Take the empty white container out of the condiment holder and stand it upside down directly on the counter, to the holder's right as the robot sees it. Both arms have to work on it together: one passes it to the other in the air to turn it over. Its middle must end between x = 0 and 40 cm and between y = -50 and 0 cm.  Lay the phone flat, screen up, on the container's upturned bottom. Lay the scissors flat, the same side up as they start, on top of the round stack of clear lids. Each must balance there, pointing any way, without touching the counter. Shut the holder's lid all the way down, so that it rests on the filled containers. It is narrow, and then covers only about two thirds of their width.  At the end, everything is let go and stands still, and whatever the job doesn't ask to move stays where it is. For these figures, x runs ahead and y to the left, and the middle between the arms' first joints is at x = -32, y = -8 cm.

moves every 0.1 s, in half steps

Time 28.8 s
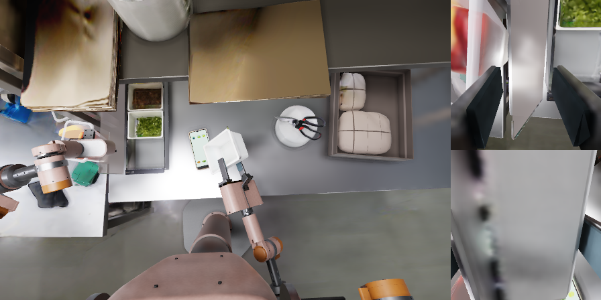C581 R503706275469515594569572511072e559696128 L398705281487598517599512506037e336664245

L462494493499500508500e478486491
L492498499
hold
hold
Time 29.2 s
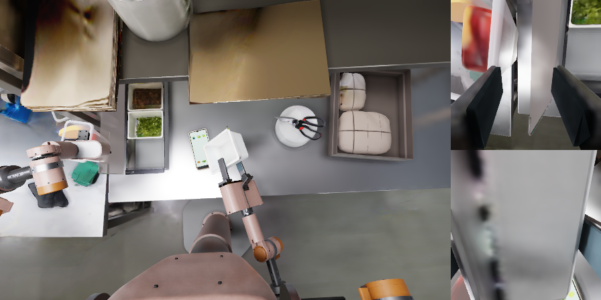C581 R503706275469515594569572511072e559696128 L395704281485597517599514505037e334662244

hold
R500500500514494458500
R500500500529488414500
R500500500533486404500
R500500500532486405500
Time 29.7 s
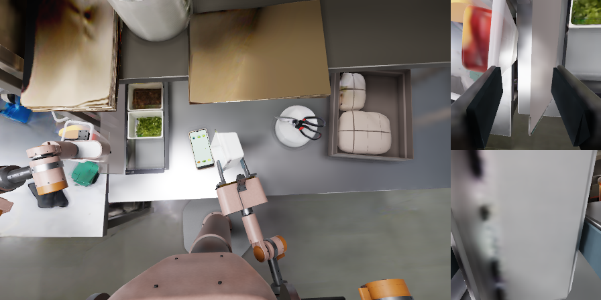C581 R503707276470514594595518528072e560697128 L395704281485597517599514505037e334662244

R500500500532486402500
R500498500533486404500
R500498500533486404500
R500498500533486404500
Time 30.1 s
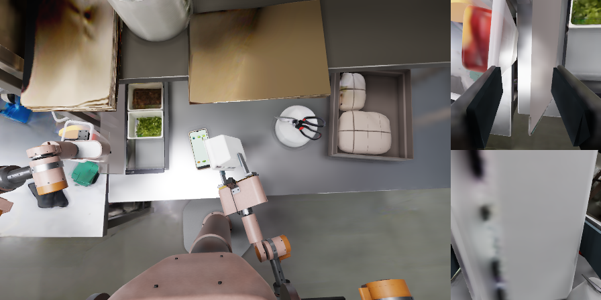C581 R503707276470513594575443532072e563699130 L395704281485597517599514505037e334662244

R498498501532484405500
R498498501532484405500
R500498500533486404500
R500496500533486404500
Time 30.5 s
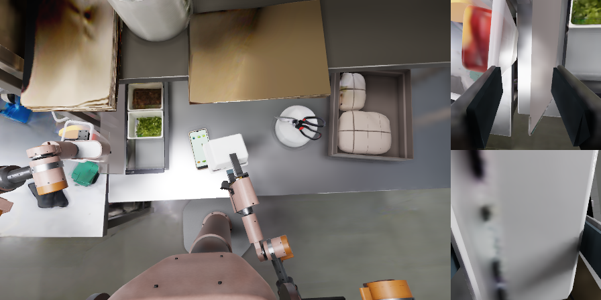C581 R504707276469514594511402518072e569703134 L395704281485597517599514505037e334662244

R515522504516492444500e558532535
R532548506498498487500e559524526
R528542507496498495500
R530544508495500496500
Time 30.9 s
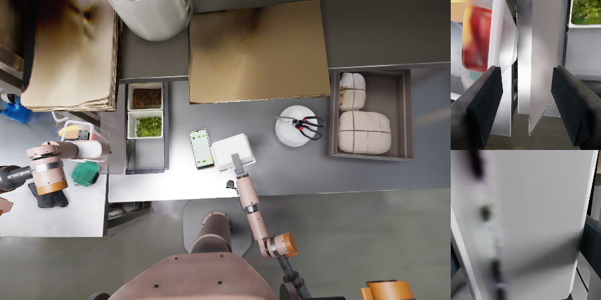C581 R509714277469517593495401516072e579708139 L395704281485597517599514505037e334662244

R536554508493500498500
R529544509
R530546508495500496500
R536554508493500498500
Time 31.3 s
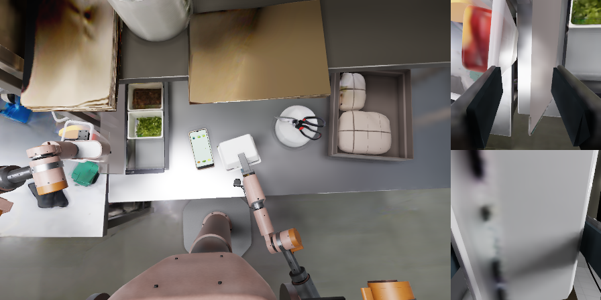C581 R515724278469521593494402520072e585709140 L395704281485597517599514505037e334662244

R528544507494500499500
R525546507496500498500
R524552505496500498500
R514556502
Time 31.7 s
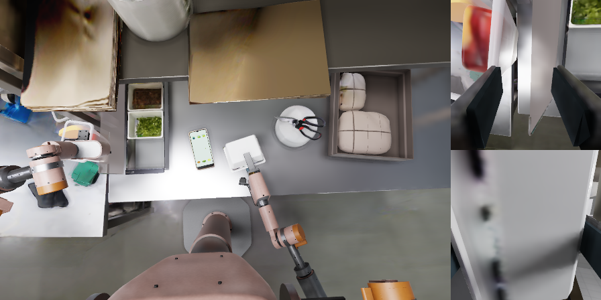C581 R520735280469524592492403523072e589709142 L395704281485597517599514505037e334662244

R507554502
R503540500
R502526499
R500516500
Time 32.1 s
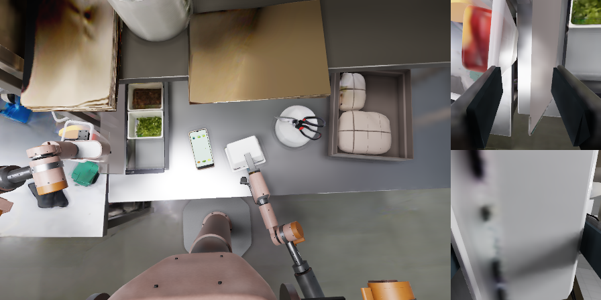C581 R521742280469524592492403523072e587709141 L395704281485597517599514505037e334662244

R500512500
R500506500500500500514
R500502500500500500507
hold
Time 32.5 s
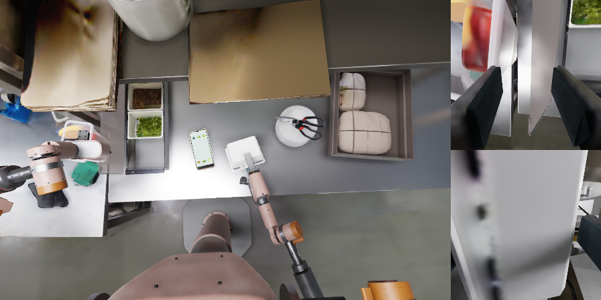C581 R521743280469524592492403523078e586709141 L395704281485597517599514505037e334662244

hold
hold
hold
R502502496490500497500
R504502492484500495500
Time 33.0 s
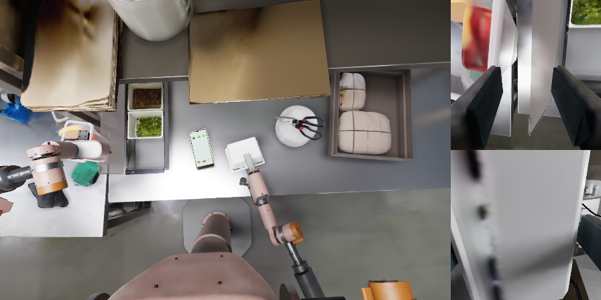C581 R521744279470529591492404528078e589710142 L395704281485597517599514505037e334662244

R504498485484498495500
R506500481484498495500
R507500472482500493500
R510500466482500493500e515494494
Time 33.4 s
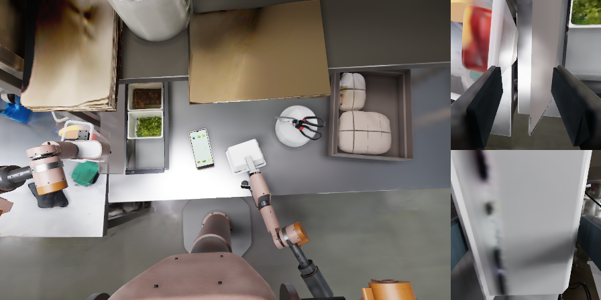C581 R523744275471542586487409540078e596711145 L395704281485597517599514505037e334662244

R512498456488500497500
R515496449492500499500
R511500467493500498500
R508488477
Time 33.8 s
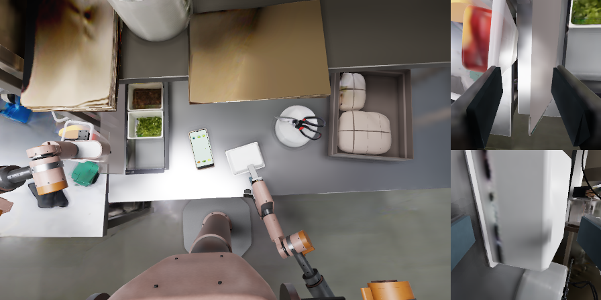C581 R525743267472547583486412545078e599708141 L395704281485597517599514505037e334662244

R509476476
R506454481
R503440490
R500460497
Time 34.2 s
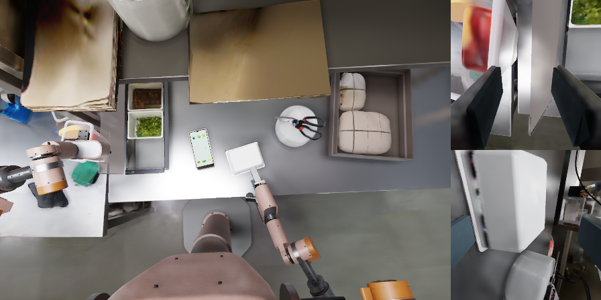C581 R526734264472547583486412545078e600706139 L395704281485597517599514505037e334662244

R500488500
Re494496492
hold
hold
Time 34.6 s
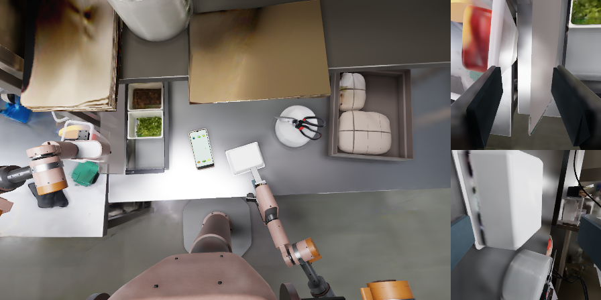C581 R527733264472547583485412545078e598706138 L395704281485597517599514505037e334662244

hold
hold
R485512503492512506500
R472524506485522511500
R463524507482526513500
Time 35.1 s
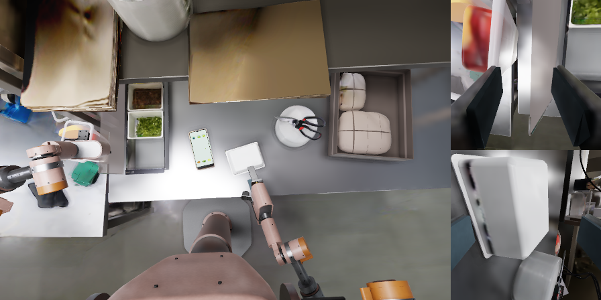C581 R523736265478552583494415552078e586706136 L395704281485597517599514505037e334662244

R460518507481528514500
R458512506481528514500
R454508509482526513500
R453504510483526515500e410498529
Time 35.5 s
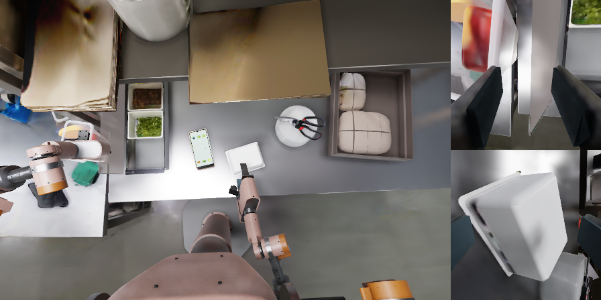C581 R514739266489562578514423563078e562703136 L395704281485597517599514505037e334662244

R452502513482528516500e425504543
R451498518481524511500
R448496521482524513500
R449494525484526512500e494560631
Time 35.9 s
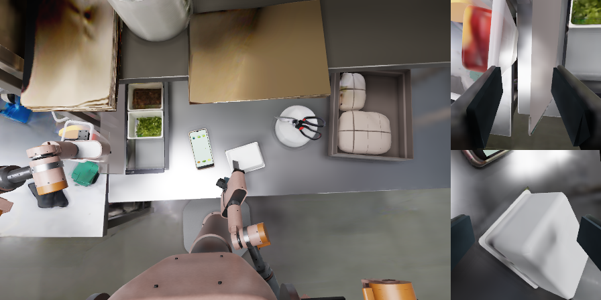C581 R505740268497572569536436568078e550707151 L395704281485597517599514505037e334662244

R448490531485524511500e500562656
R450488534485522511500
R453488537484524512500
R455494533484524512500e497514671
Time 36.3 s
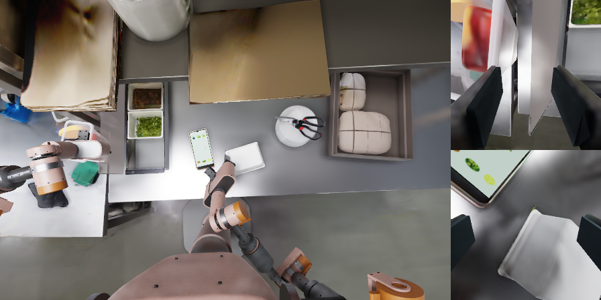C581 R495740273502581559556450566078e549715182 L395704281485597517599514505037e334662244

R454494536485522511500e499498667
R457496536484522509500
R462498536483522510500
R464500536481524511500e496464630
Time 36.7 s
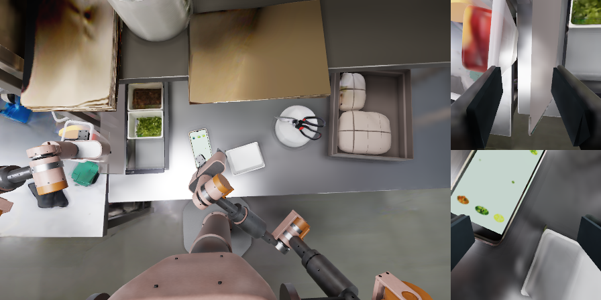C581 R486740279505588547572464560078e547712211 L395704281485597517599514505037e334662244

R465502533484524512500e498458623
R468504531483522510500
R472502530483522510500
R484500519490514507500
